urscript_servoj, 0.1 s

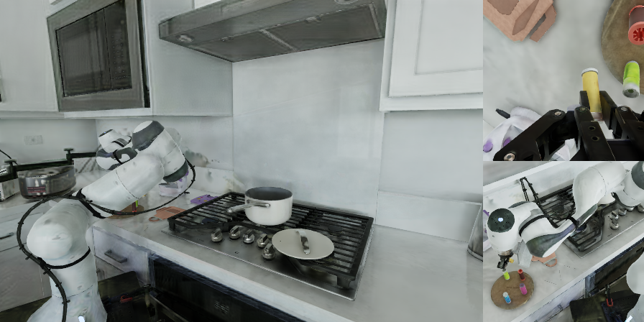R joints -16 59 100 -124 -86 100 45, 521 -299 106, 16 -42 -89, 42 85 -32, 14. Camera -811 -56 465, 82 -54 -17, -55 -84 -1
servoj([-0.2747, 1.0312, 1.7443, -2.1677, -1.5046, 1.7431, 0.7872])
rq_move(213)

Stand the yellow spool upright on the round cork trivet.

servoj([-0.2664, 0.9917, 1.7906, -2.1986, -1.5516, 1.7605, 0.9801])
rq_move(254)
